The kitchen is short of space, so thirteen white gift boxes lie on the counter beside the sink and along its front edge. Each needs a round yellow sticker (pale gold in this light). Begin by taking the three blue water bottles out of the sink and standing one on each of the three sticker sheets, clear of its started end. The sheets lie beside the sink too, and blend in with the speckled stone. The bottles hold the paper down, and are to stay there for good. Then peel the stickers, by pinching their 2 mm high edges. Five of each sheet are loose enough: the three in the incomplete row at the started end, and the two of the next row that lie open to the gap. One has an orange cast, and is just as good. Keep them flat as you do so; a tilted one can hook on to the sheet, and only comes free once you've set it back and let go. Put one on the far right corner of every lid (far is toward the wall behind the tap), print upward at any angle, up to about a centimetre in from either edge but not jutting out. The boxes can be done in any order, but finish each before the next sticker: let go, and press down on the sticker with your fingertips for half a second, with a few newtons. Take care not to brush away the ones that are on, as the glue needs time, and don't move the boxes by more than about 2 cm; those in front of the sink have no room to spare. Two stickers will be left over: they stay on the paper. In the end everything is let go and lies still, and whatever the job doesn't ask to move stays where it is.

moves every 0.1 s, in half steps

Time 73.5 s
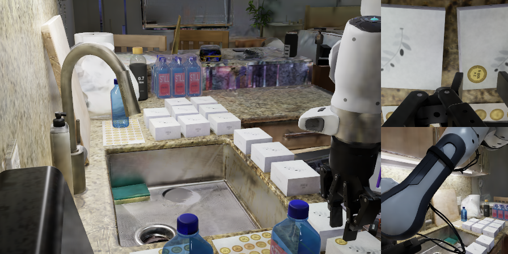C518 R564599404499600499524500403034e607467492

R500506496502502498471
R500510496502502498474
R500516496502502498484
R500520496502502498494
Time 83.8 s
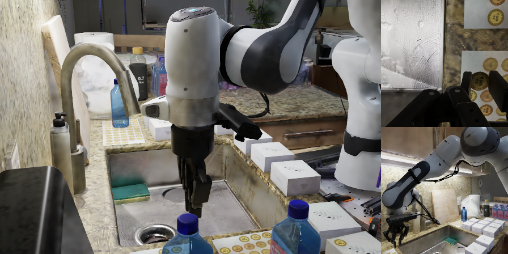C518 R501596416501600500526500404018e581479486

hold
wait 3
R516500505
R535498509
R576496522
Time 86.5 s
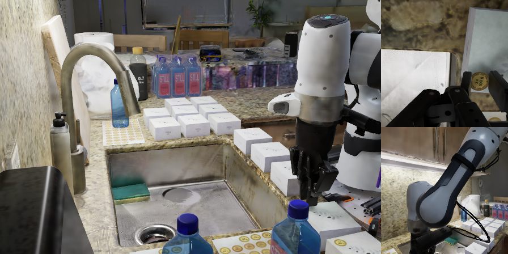C518 R558600433500600500527500404018e617463506

R503512490
R501510490
R501508490
R501506490
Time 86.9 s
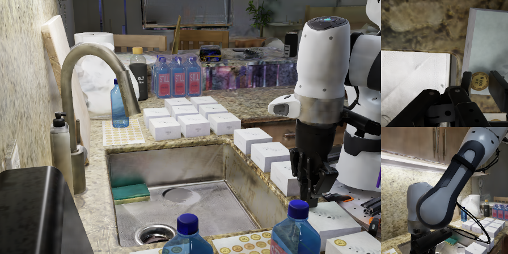C518 R558601433500600500526500404018e616463505

R501506490
R501506490
R501506490
R499504492
R498500494
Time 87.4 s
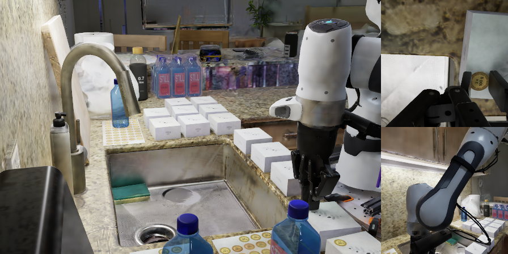C518 R559602433500600500526500403018e616463505

R496498494
R496496496
R496498498
hold
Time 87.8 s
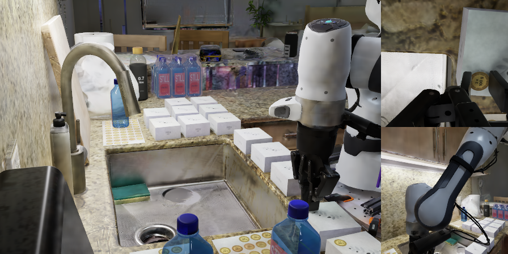C518 R558602432500600499526499403018e615463504

hold
R500500504
R500500504
R500500504
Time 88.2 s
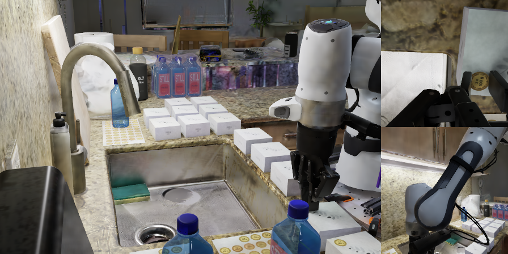C518 R558602432500600500526500403018e615463504

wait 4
R500500506
R499498506
R499498506
R497498506
R496498504
R496498504
R496498504
R496498504
R496498504
R498498504
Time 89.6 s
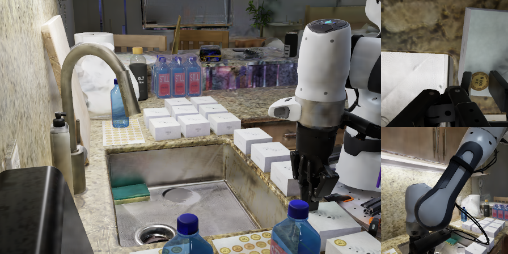C518 R558602432500600500526500403018e615463504

R498498504
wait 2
R500500502
hold
R500502502
hold
R500502502500500500522
R500500500500500500522
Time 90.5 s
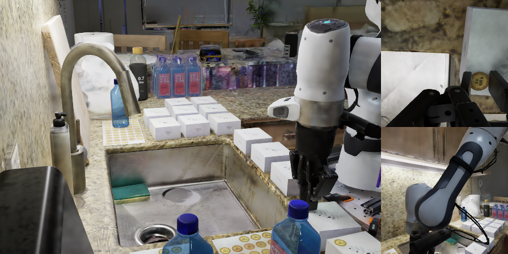C518 R558602433500600500525500403023e615463504

R502488504500500500522
R504476506500498500512
R502472504
R500470500
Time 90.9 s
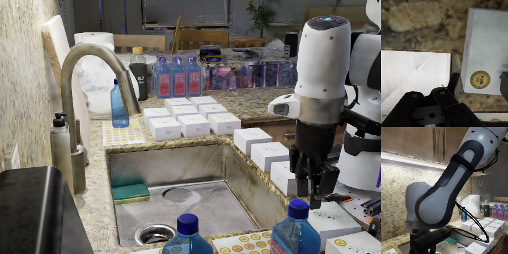C518 R558600433500600501526501403040e616463505

R498480494498500500494
R497490490498500500494
R497500490498500500467
R497508488498500498471
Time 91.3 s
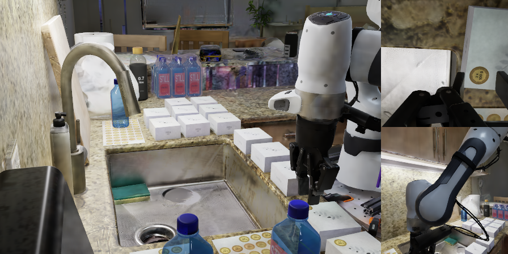C518 R558599433500600501526501403031e617463506

R497512488498500498474
R497518488498500498484
R497522490498500498494
R497526492
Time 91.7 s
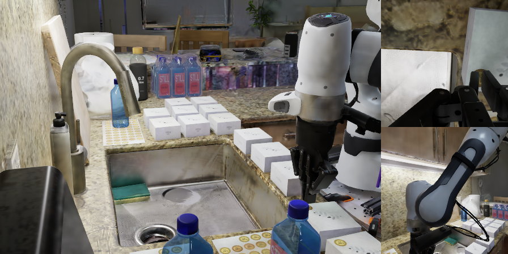C518 R558600433500600501526501403005e617463506

R497528492
R497524492
R497520490
R497516490
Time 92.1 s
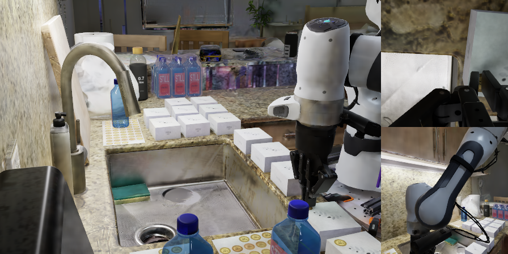C518 R558601434501600501526501403005e615463505

R495512490
R495510490
R495510490
R497510492
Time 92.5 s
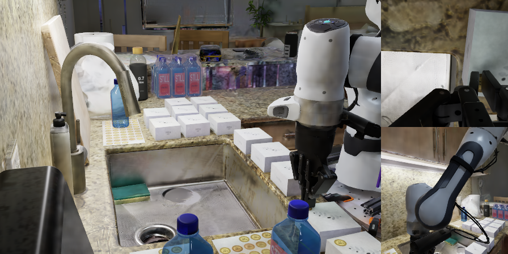C518 R558602433500600501526500403005e615463505

R500510494
R500510496
R502510498
R502510500
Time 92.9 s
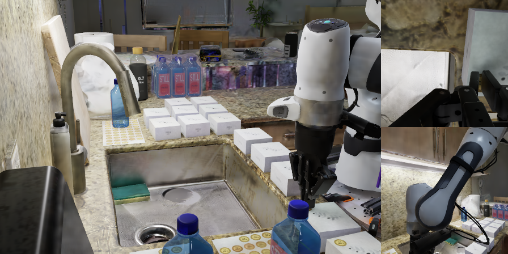C518 R558602433500600500526500403005e615463505

R502510500
R502510500
R502510500
R502510500
R502510500
R502510500
R502492500
R500474500
R473454494
R449436486
R406436474502502498514
R373444464502502498507
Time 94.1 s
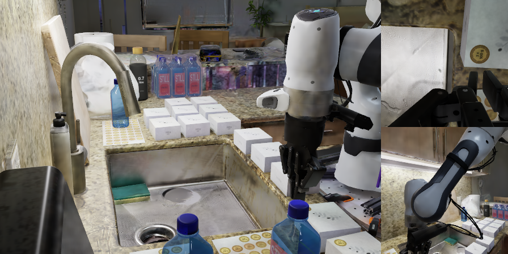C518 R549596430499600498526498403011e613464504

R352464456504500498513
R341486451506500496500
R339498445505500494516
R338504439505500494508
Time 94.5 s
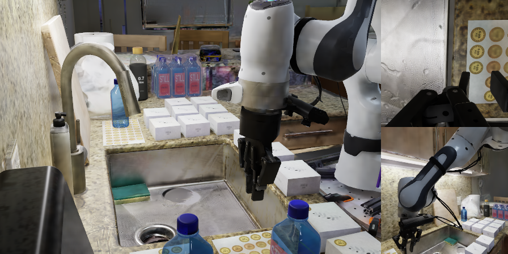C518 R527593425497600497525498403025e601467498

R336504437505500494515
R336502437505498494508
R353520442505498494511
R367540447506498496506
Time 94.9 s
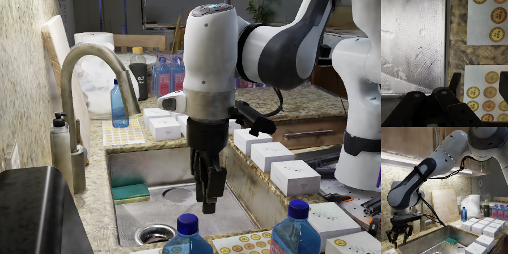C518 R504596418498600498526498403039e585476489

R406566458506500496500
R439584467506500496500
R468574475506498496500
R482554479
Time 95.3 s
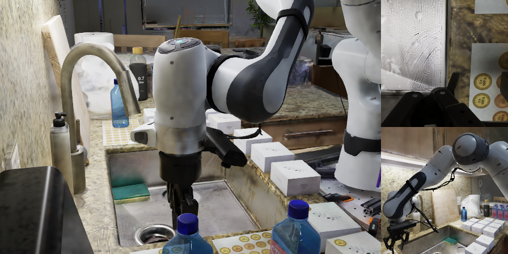C518 R495610415501600500525499403040e574485483

R489520483
R491494485
R493480487
R495478486
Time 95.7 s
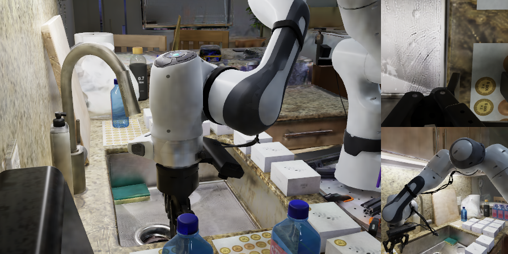C518 R494613415501600500526499403040e572488482

R497486488
R497492490
R499496492
R499500492
